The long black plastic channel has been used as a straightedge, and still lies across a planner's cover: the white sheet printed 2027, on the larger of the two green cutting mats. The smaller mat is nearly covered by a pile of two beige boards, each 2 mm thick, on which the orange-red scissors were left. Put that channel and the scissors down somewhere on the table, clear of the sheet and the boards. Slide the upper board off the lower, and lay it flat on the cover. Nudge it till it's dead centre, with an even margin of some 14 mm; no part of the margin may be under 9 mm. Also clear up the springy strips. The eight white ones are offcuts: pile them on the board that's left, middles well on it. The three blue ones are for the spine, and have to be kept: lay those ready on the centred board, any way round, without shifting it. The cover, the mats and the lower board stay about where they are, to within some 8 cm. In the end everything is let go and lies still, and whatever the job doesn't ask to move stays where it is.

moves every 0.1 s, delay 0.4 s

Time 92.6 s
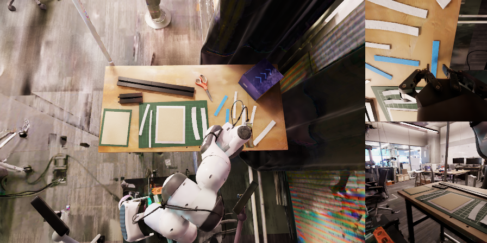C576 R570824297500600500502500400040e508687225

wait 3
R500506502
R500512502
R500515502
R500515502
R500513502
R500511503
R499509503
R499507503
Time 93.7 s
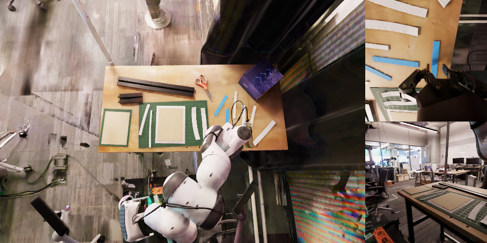C576 R570826297499600500502500400040e509688227

R499506502
R499507502
R499508502500500500460
R499508501500500500460
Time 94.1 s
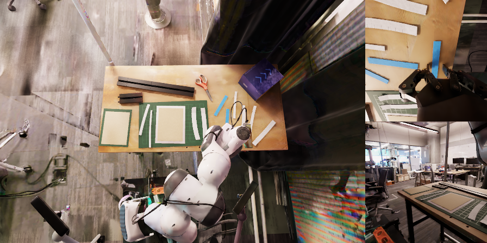C576 R570829297500600500502500400040e510689229

R499508500499500500463
R498507499499500500473
R497507498499500500481
R497507498499500500481
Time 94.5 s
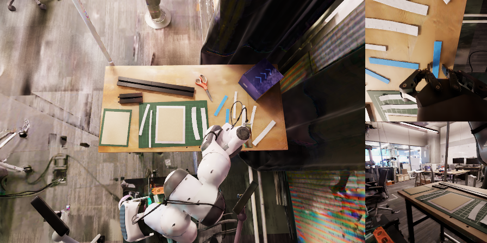C576 R570829298500600500502500400032e510689229

R497491498499500500481
R497475498
R484463502499506500490
R469453504499512500490
R456461505498518500490
R447474504498521500490
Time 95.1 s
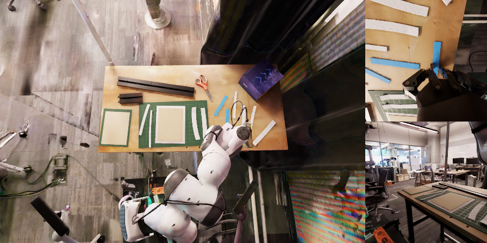C576 R570828298500600501502501400019e509689228

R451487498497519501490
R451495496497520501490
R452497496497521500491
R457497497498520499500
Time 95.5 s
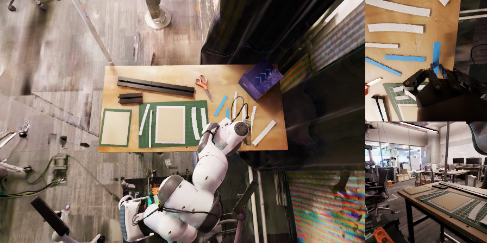C576 R564818303500600502491502400019e505686224

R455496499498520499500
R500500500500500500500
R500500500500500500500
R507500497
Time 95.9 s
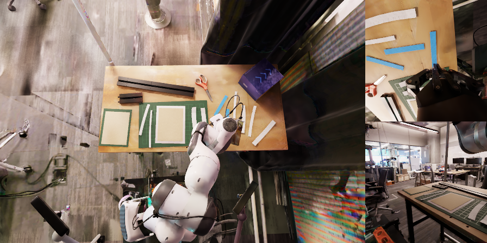C576 R551817306499600501472500404000e501684221

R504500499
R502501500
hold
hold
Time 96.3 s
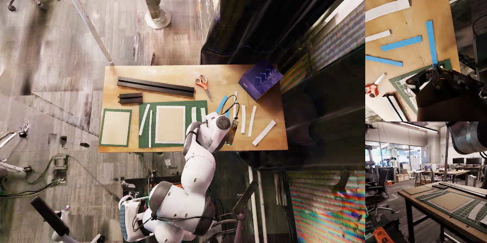C576 R545817307498600500466500406000e500683221

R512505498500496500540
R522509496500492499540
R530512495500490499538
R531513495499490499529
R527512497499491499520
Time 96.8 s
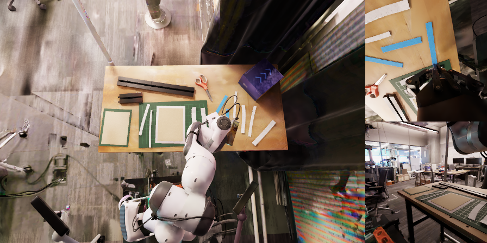C576 R546817307498600500467500406003e500683221

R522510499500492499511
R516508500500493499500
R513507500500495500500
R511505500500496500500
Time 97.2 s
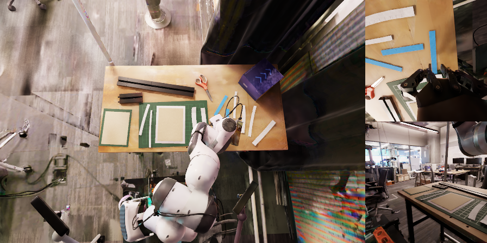C576 R553820305499600500475500403034e502685223

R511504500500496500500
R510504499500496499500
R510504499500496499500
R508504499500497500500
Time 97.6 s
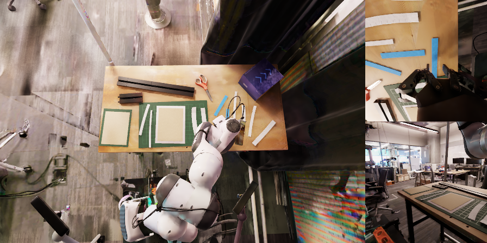C576 R558823304499600500482500402041e504686226

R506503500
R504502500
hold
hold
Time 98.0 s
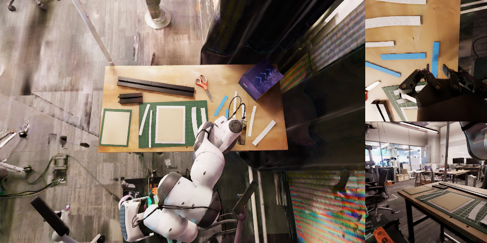C576 R561824304500600500486500401041e506687227

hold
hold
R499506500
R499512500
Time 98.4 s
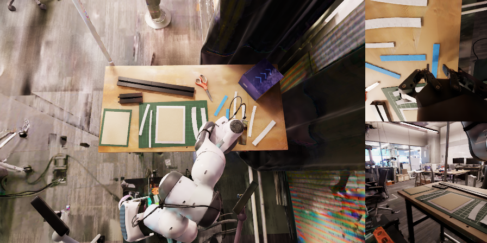C576 R562824304500600500486500401041e506688228

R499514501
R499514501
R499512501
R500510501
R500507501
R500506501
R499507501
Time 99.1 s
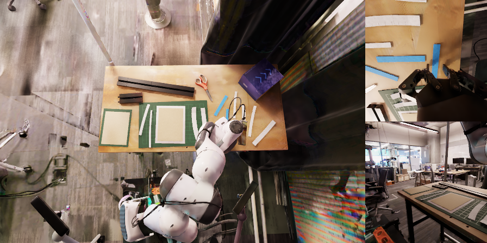C576 R562828304499600499486499401041e507689230

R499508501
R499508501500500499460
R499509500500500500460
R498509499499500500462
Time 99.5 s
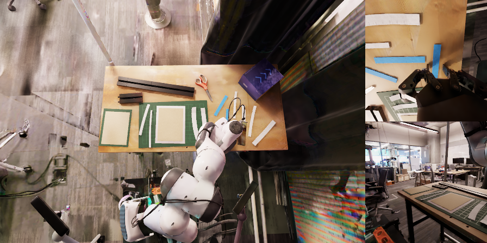C576 R562829304499600500486500401041e507689231

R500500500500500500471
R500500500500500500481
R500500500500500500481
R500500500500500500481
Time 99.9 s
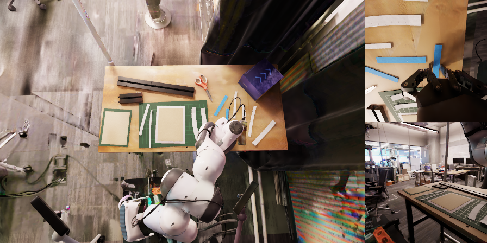C576 R563829305500600501486501401019e507689231

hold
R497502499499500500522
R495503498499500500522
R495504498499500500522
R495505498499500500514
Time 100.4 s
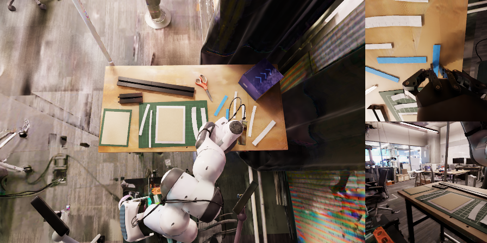C576 R563829305500600501486501401019e507689231

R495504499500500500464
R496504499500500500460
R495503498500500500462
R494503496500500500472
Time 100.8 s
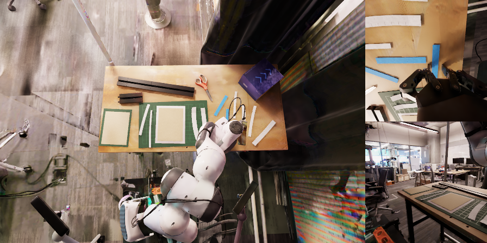C576 R563829304500600500486500401038e507690231

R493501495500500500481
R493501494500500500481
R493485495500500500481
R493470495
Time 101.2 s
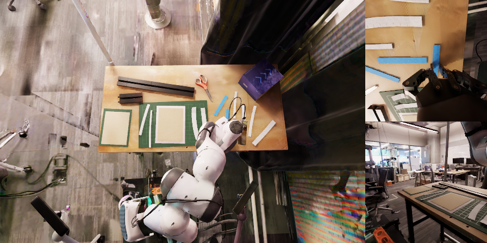C576 R563829305500600501486501401019e507689231

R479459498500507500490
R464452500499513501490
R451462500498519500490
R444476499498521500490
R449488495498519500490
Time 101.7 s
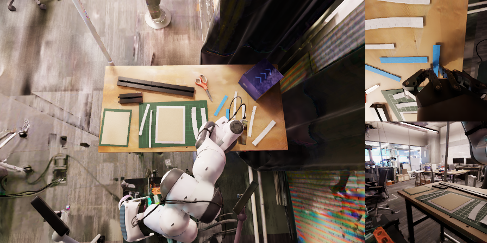C576 R563826306500600502486502401019e507689229

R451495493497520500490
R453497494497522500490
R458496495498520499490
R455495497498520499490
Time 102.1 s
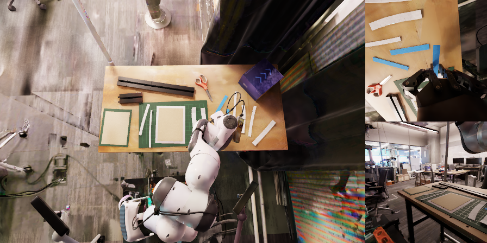C576 R551816310499600503471502404019e502685223

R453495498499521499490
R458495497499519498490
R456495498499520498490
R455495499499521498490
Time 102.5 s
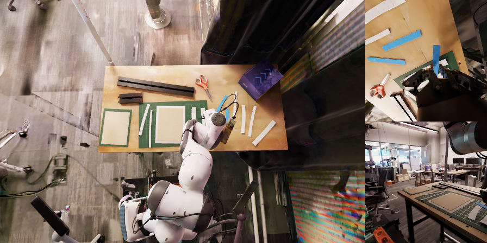C576 R539817312499600501453500412019e498683222

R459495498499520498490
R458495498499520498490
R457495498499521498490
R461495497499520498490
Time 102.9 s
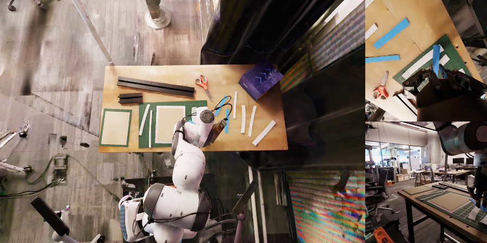C576 R526817314498600501437499422019e495683221

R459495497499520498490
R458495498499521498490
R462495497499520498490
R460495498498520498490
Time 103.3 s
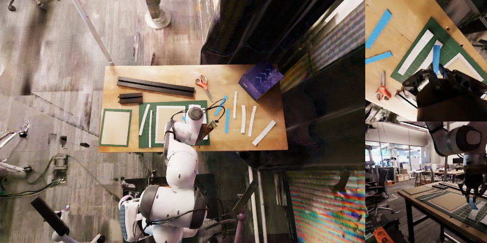C576 R513817317498600501424499435019e493683222

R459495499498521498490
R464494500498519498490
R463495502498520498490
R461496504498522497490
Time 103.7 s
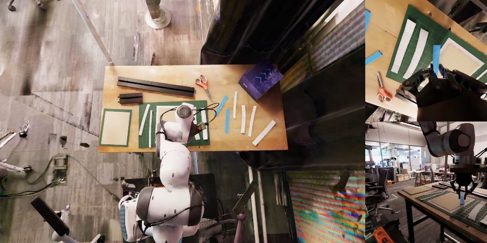C576 R500817319498600502413499451018e490683222

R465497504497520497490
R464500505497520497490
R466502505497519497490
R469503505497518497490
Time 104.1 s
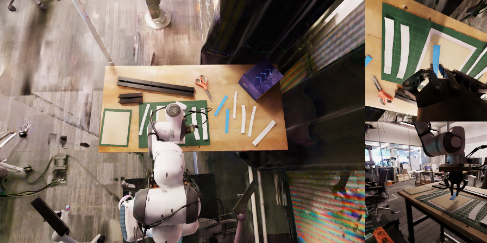C576 R488816321497600502405498468018e487683222

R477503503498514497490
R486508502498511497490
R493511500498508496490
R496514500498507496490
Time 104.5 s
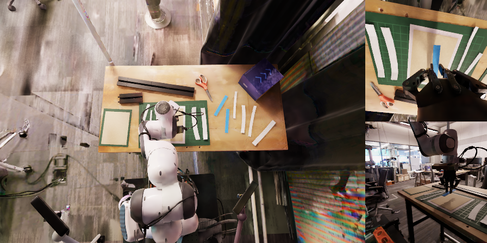C576 R475815323497600502401497486018e485684224

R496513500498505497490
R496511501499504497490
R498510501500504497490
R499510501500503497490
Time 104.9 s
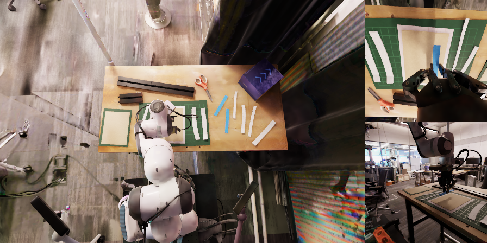C576 R470818324497600501400497495018e483685227

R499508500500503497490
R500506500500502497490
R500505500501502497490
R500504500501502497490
